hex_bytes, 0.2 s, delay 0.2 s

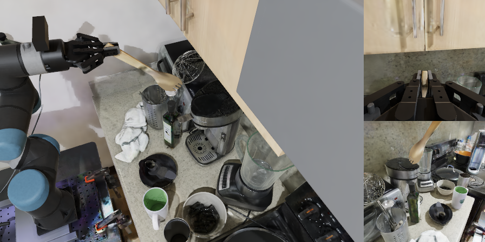R -178 418 528, 95 9 30, 30 3 -95, 9. Camera 997, 0 81 59, 100 0 0

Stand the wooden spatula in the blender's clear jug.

7FB7F1805800800800FEB
